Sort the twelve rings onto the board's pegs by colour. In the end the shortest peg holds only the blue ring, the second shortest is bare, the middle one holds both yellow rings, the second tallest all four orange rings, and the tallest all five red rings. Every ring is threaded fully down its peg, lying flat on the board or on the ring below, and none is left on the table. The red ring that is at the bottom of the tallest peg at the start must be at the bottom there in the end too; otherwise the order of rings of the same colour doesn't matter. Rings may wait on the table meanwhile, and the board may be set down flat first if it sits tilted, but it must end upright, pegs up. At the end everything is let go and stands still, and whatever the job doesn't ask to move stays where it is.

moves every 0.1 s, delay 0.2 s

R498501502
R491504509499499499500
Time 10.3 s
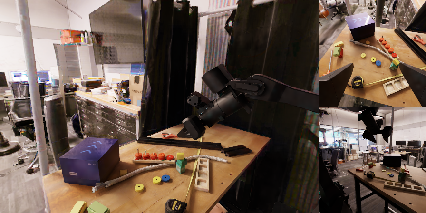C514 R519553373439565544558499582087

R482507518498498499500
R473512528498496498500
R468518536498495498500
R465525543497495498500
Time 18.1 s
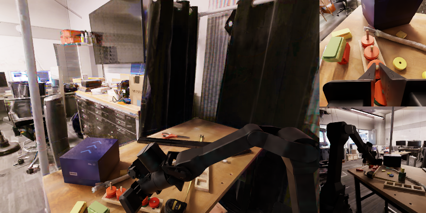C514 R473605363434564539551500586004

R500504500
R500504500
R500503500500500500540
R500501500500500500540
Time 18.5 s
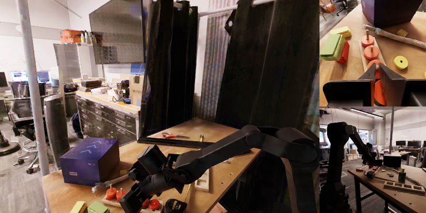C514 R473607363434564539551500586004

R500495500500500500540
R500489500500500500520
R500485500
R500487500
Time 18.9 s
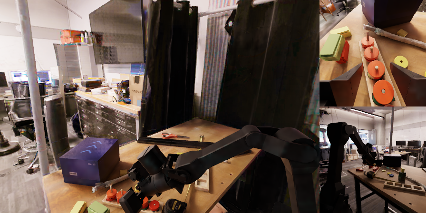C514 R473606363434564539551500586051

R500493500
hold
hold
hold
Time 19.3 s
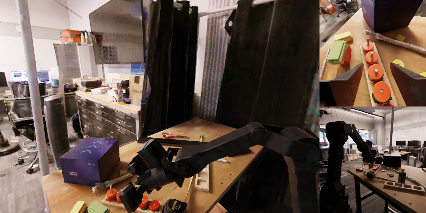C514 R473601363434564539551500586052

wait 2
R498501501
R493500502499499498500
R486500503499497496500
R481500504499495494500
R477502505498493493500
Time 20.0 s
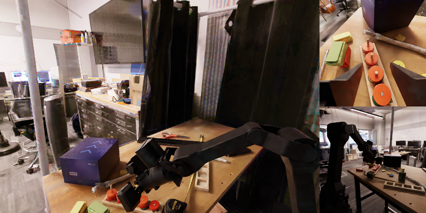C514 R471602364435565539551499586052

R476503506498492493500
R476504506497491493500
R478505505497491493500
R480506505497492493500
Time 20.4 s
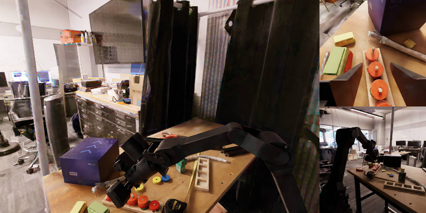C514 R462603366438572531542498591052

R484507504497493494500
R488507503497494495500
R491504503498495496500
R495503502499497497500
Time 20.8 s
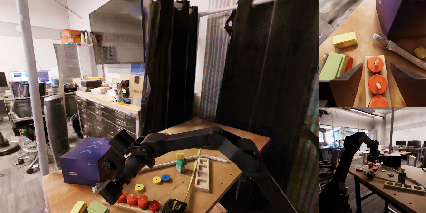C514 R455606368442579521532499595052

hold
hold
hold
hold
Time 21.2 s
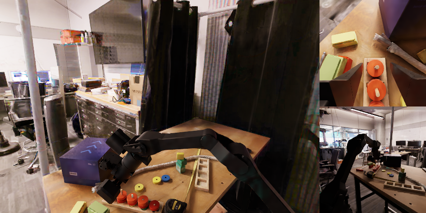C514 R453607369444581518529499596052

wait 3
R500503499
R500504498
R500508499
R500509500
R500506500
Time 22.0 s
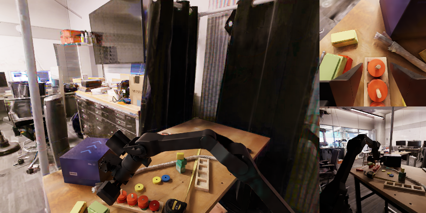C514 R453608369444581517528499596052

R500503500
R500501500500500501478
R500501500500500501478
R501501500500500500490
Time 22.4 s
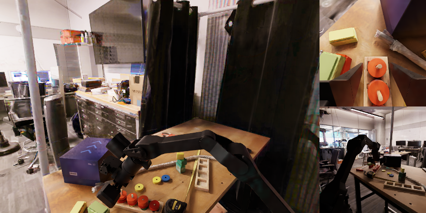C514 R453610369444581517528499596046

hold
hold
hold
R500494499500500500507
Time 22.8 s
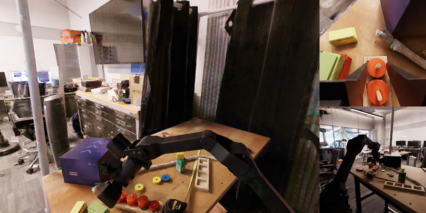C514 R453610369444581517528499596034

R500488500
R500484500
R501487500
R501489500
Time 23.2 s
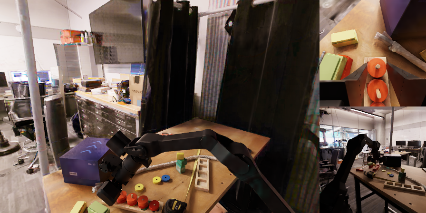C514 R453608369444581517528499596034

R500486500
R500485499
R501487500
R501488500
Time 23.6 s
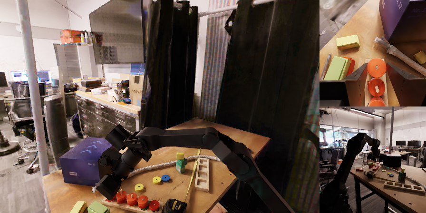C514 R453602369443581517528499596034

R500487500
R500485500
R501488500
R501493500
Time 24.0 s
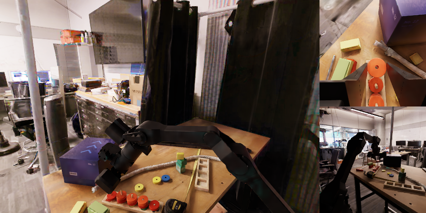C514 R453597369443581517528499596034

hold
hold
hold
hold
